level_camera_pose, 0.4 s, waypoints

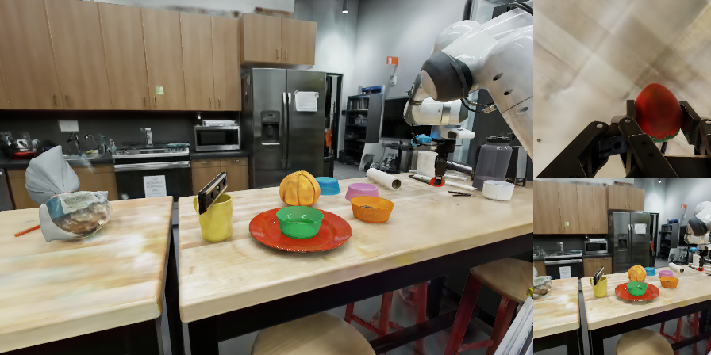R 658 253 931, 2 100 2, 55 -2 83, 43. Camera 299, 0 24 97, 100 1 0
R664563483502600502555498583043

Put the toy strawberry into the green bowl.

R629550459501600501538499592002
